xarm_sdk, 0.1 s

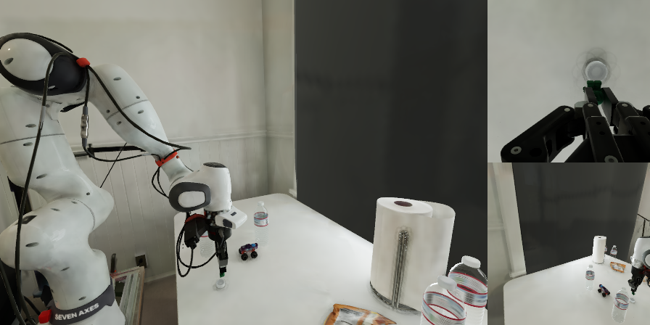R 357 -2 77, -2 1 -100, 15 99 0, 14. Camera 228 -561 533, 37 91 -19, 92 -38 -5
arm.set_servo_cartesian([356.8, -1.6, 77.1, 179.9, -0.9, 171.4])
arm.set_gripper_position(135)

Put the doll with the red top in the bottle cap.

arm.set_servo_cartesian([349.2, 10.6, 72.1, 180.1, -0.4, 169.5])
arm.set_gripper_position(0)
